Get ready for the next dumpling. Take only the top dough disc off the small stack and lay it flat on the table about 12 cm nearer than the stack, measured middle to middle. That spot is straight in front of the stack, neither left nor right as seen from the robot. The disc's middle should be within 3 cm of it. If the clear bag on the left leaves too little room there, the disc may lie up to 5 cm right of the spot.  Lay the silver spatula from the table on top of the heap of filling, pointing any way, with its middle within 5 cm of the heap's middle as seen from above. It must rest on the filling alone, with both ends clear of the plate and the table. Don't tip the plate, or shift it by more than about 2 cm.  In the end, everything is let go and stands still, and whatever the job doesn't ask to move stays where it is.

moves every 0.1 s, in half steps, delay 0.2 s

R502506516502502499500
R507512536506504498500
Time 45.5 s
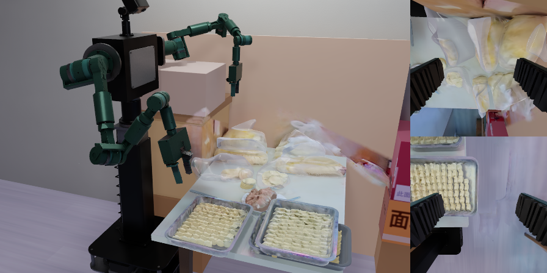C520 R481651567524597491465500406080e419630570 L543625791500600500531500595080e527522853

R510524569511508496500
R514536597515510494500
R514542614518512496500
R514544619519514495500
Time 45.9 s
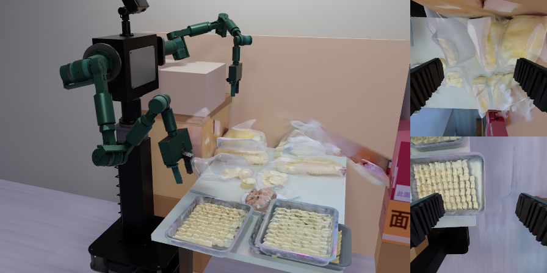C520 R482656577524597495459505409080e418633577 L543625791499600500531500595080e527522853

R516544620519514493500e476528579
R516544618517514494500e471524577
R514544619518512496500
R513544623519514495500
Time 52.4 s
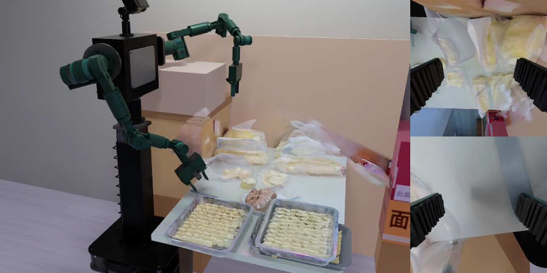C520 R496728704541586529429551451080e420633635 L543625791499600500531500595080e527522853

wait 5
R497504497500494500500
R493506494500490500500
R490504489500480500500
R485502482498470501500
R484504478498470501500
R482504479500472500500
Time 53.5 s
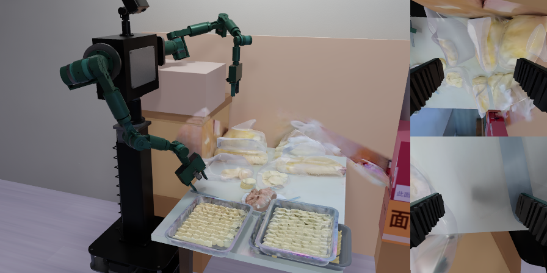C520 R494728703538586535436551443080e421634630 L543625791499600500531500595080e527522853

R482504479500472500500
R484504478499470503500
R484504478499470503500
R484502478500472500500
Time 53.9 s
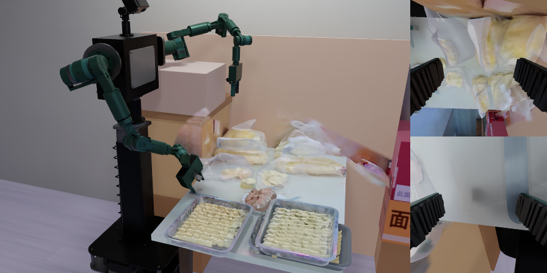C520 R491728700529586543451552430080e424634621 L543625791499600500531500595080e527522853

R482504479500472500500
R479504478498470501500
R479502478499470503500
R481504477499472503500
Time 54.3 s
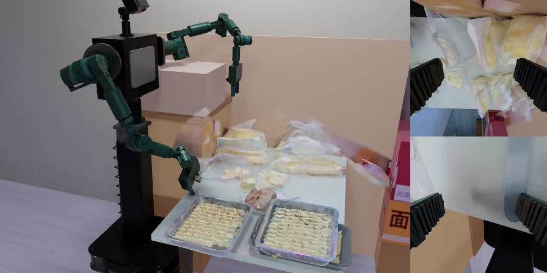C520 R487728696519586548469552420080e427633615 L543625791499600500531500595080e527522853

R481504477498472501500
R480502475500470500500
R480502475501470502500
R480504475499472503500
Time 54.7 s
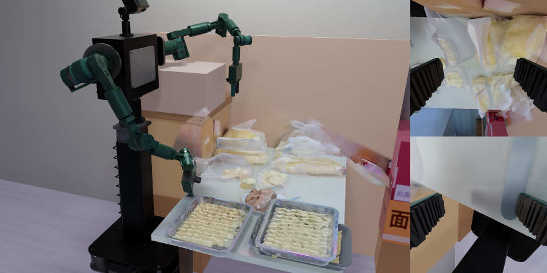C520 R484728692509586550486551415080e430632612 L543625791499600500531500595080e527522853

R482502475498472501500
R482502475498472501500
R487502483500484500500
R490502484500486500500
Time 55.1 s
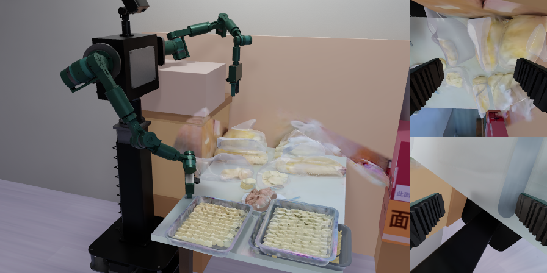C520 R479728687495586551509551414080e434630611 L543625791499600500531500595080e527522853

R486504480498480501500
R487502483499482503500
R487502483499484503500
R487502483498484501500
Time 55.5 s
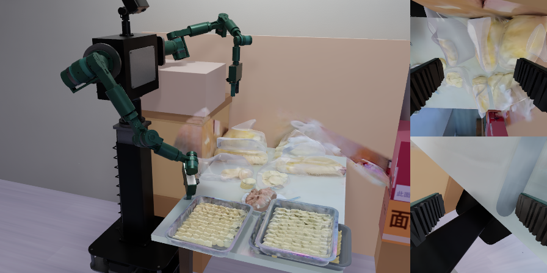C520 R477728684490586550520551416080e436628611 L543625791499600500531500595080e527522853

R489502483500484500500
R491502486500488500500
R491502488498490501500
R493502486498488501500
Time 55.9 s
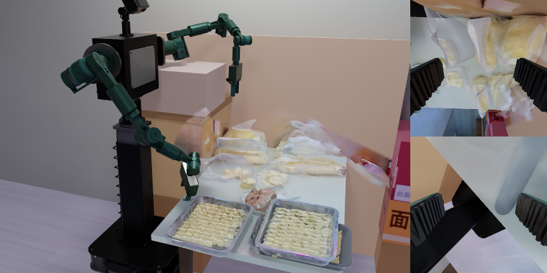C520 R475728681482586548531551420080e438626612 L543625791499600500531500595080e527522853

R493502488498490501500
R494502489498492501500
R494502489500492500500
R494504489500492500500
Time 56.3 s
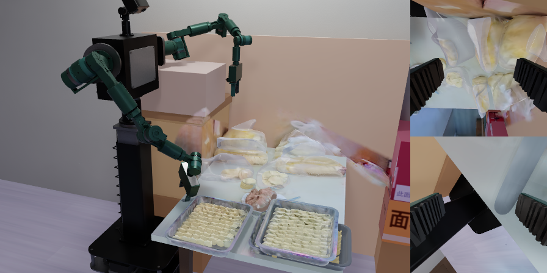C520 R473728679478586546537551422080e440625613 L543625791499600500531500595080e527522853

R495502493
R495500493498496501500
R495502493498494501500
R497502492500494500500
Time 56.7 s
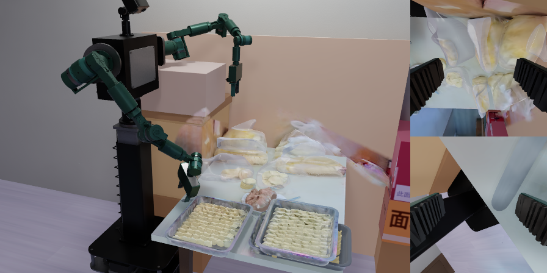C520 R472729677476586545541551424080e441624613 L543625791499600500531500595080e527522853

R497502492
R495502493498496501500
R495502493
R498502494500496500500
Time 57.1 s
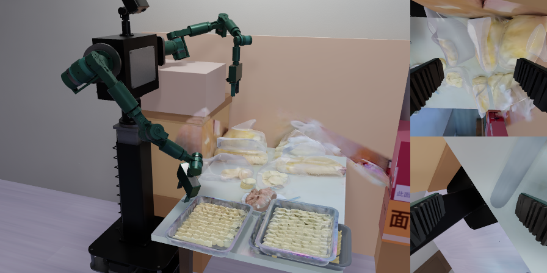C520 R472729677475586544544551426080e442623614 L543625791499600500531500595080e527522853

R497504492500494500500
R497502492
R495502493498496501500
R495504491
